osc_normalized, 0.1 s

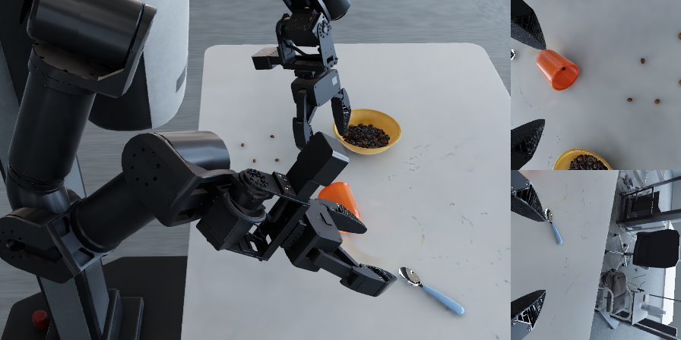R 381 -341 263, 80 21 -56, 27 -96 2, 92. L 355 59 124, 23 -19 -95, 64 77 0, 92. Camera 198 -942 943, 1 76 -66, 100 -1 0

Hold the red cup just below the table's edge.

[0.000, 0.000, 0.000, 0.000, 0.000, 0.000, -1.00, 0.008, -0.015, -0.014, -0.018, -0.022, -0.096, -1.00]
